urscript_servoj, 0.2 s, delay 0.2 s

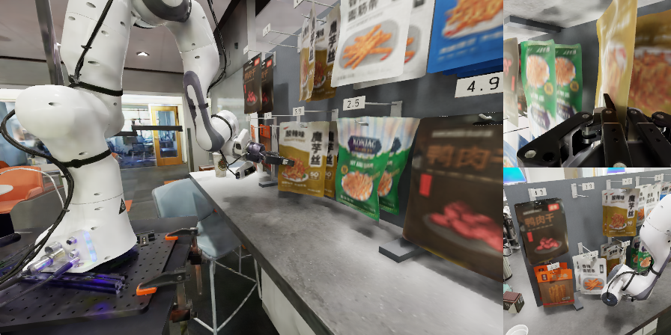R joints 3 18 36 -138 -108 103 150, 552 160 167, 83 -50 -24, 52 86 -1, 8. Camera 316 -531 291, 13 97 -19, 99 -14 -3
servoj([0.0471, 0.3171, 0.6241, -2.4167, -1.8796, 1.7904, 2.6120])
rq_move(233)

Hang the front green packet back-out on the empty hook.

servoj([0.0433, 0.3075, 0.6250, -2.4189, -1.8746, 1.8026, 2.6130])
rq_move(156)
